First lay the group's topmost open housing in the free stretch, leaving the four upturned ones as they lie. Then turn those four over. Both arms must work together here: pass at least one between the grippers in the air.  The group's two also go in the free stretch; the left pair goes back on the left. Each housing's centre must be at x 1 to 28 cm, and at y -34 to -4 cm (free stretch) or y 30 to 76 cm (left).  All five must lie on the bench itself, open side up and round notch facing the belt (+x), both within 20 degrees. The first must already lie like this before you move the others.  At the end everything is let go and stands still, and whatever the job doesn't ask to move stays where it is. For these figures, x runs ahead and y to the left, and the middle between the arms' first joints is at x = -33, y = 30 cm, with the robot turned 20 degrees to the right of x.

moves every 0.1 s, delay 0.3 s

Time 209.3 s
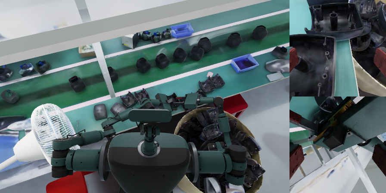C563 R553782384410539518463451421070e624779303 L557804388579558519527495404077e442762328

hold
hold
hold
L499500500501501500500e499500500
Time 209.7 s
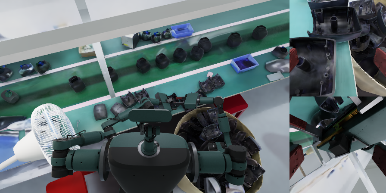C563 R553782384410539518463451421070e624779303 L556803388579558519526495404077e442762327

L495500500503503502500e498501500
L490501501507506505500e498501500
L485501502510510508500e497501501
L480501503512512510500e497501501
L476500504514513512500e496502500
L471501505515515513500e495502500
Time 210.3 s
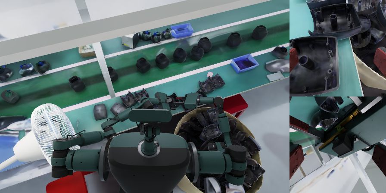C563 R553782384410539518463451421070e624779303 L554803388577561517519503402077e442763327

L466500506516517514500e495502500
L462500506516518515500e494503500
L460499506515518516500e494502501
L457499506514518516500e494502501
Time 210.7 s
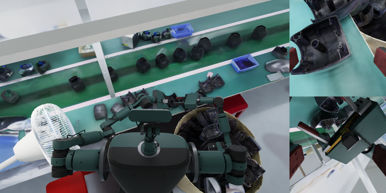C563 R553782384410539518463451421070e624779303 L541804390568572516491529405077e440764327

L456498505513518516500e494503500
L456497504511518515500e495503500
L458497503509517514500e495502500
L461497502508514512500e495502500
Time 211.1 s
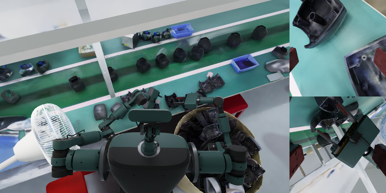C563 R553782384410539518463451421070e624779303 L523803392554583516458543420077e437765327

L465497501506512510500e496503499
L471497500504511509500e497501500
L479498500503508507500e498500501
L488499500502504504500e498501500
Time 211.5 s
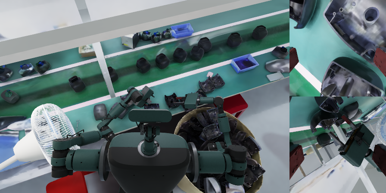C563 R553782384410539518463451421070e624779303 L508802394543589517436543437077e436765328

L495499500e499500500
hold
hold
hold
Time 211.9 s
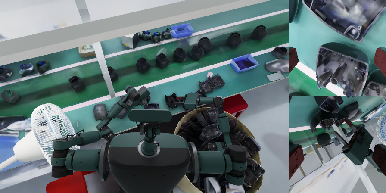C563 R553782384410539518463451421070e624779303 L501801394537591516427540444077e435766327

hold
L492503502500501502500e497501500
L471509508502504507500e492503501
L445516513504507513500e484506501
L425519515504509518500e478507501
L413519513503509521500e475507501
